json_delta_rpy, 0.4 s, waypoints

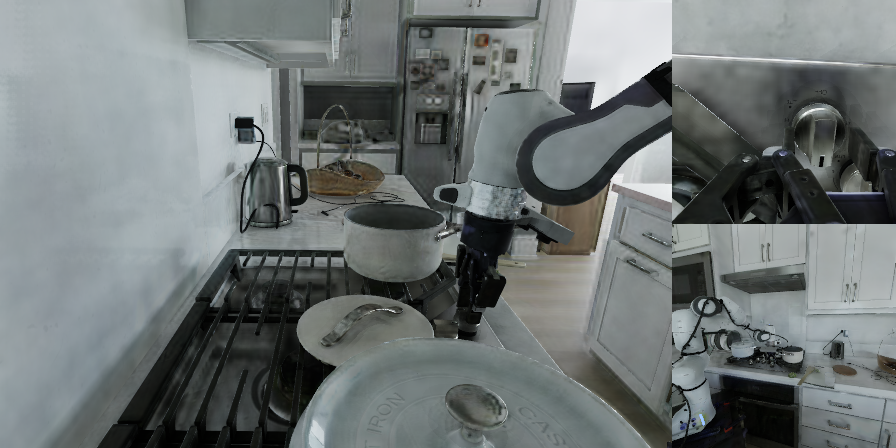R 522 93 51, 6 5 -100, -70 71 -1, 41. Camera 284 690 391, 63 -71 -31, -74 -67 1

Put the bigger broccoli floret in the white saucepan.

{"arm": {"position": {"x": -4.2, "y": -6.7, "z": 58.1}, "rotation": {"roll": -0.8, "pitch": 0.9, "yaw": 3.7}}}
